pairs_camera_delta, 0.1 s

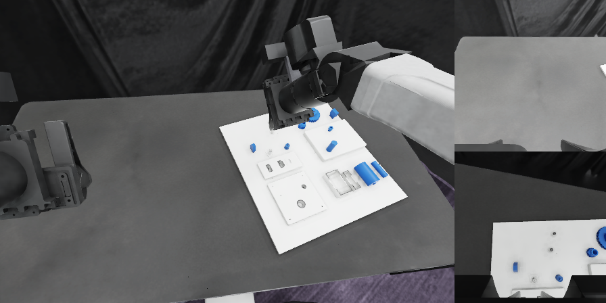R 118 -60 519, -21 -1 98, 94 -26 20, 26. L -245 47 321, -14 -24 96, 99 -10 12, 74. Camera 536, 4 -54 -84

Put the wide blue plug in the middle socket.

R: position x=-33 y=+16 z=+51 rotation rx=-8.8 ry=+1.7 rz=-3.4 grip=-1
